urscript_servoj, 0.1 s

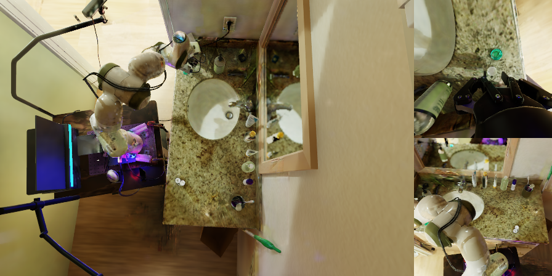R joints 24 27 21 -114 -15 148 2, 459 458 37, 9 13 -99, -78 63 1, 48. Camera 452 -299 1311, 3 19 -98, 99 -16 0
servoj([0.4158, 0.4732, 0.3706, -1.9944, -0.2546, 2.5866, 0.0435])
rq_move(114)

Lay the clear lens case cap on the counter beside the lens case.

servoj([0.4377, 0.5114, 0.3483, -1.9747, -0.2792, 2.6063, 0.0637])
